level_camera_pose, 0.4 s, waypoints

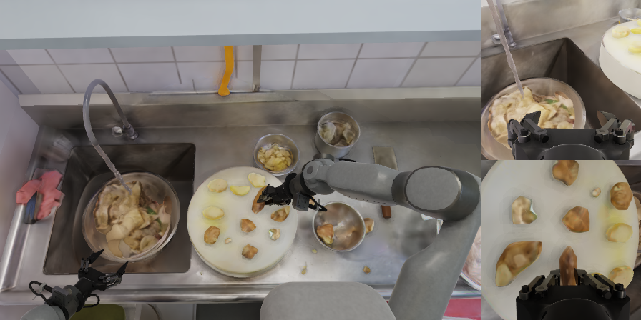R 55 1136 418, -49 87 8, -86 -50 14, 24. L -403 1120 235, 30 60 74, 92 2 -39, 89. Camera 1255, -1 89 45, 100 1 0
R514784354451587508414450514024 L399780309530560574592502461089

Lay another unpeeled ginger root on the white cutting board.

R517778353451587507414451514072
